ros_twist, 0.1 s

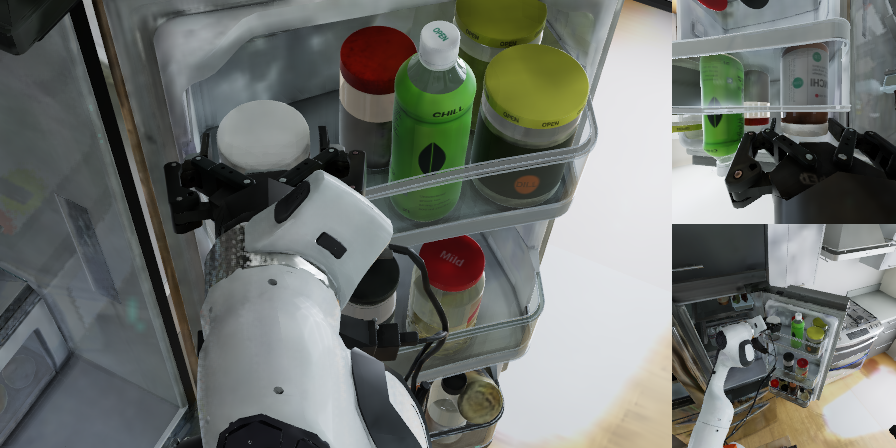R 447 -304 715, 57 -75 -33, 80 60 0, 88. Camera 128 88 1329, 30 -47 -83, -84 -54 0

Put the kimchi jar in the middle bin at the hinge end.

twist: {linear: {x: -0.007, y: 0.003, z: -0.010}, angular: {x: 0.01, y: 0.02, z: -0.01}}
gripper: {position: 0.084}
